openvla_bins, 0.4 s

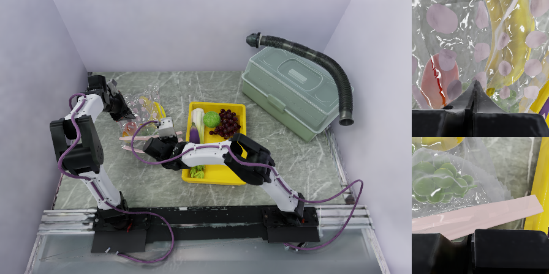R -141 25 1027, -13 -47 87, 97 -23 2, 0. L -305 -89 1037, 28 0 96, 83 -50 -24, 0. Camera 942, 1 -51 -86

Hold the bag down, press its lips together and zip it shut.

130 129 134 127 125 143 0 128 128 128 128 128 128 0
